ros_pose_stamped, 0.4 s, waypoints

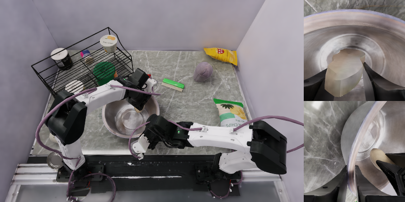R 169 12 101, 24 61 -76, 59 53 61, 15. L 313 53 81, 30 -27 -92, -65 -76 1, 42. Camera -123 8 861, 51 -2 -86, -1 -100 2
right_pose: {position: {x: 0.1686, y: 0.0116, z: 0.1012}, orientation: {x: 0.336, y: 0.875, z: 0.347, w: 0.002}}
right_gripper: {position: 0.0146}
left_pose: {position: {x: 0.3133, y: 0.0529, z: 0.0811}, orientation: {x: 0.918, y: -0.341, z: 0.191, w: 0.074}}
left_gripper: {position: 0.0421}

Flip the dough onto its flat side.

right_pose: {position: {x: 0.1685, y: 0.0115, z: 0.1021}, orientation: {x: 0.336, y: 0.876, z: 0.347, w: -0.001}}
right_gripper: {position: 0.0068}
left_pose: {position: {x: 0.3232, y: 0.0427, z: 0.1311}, orientation: {x: 0.857, y: -0.310, z: 0.382, w: 0.156}}
left_gripper: {position: 0.0400}
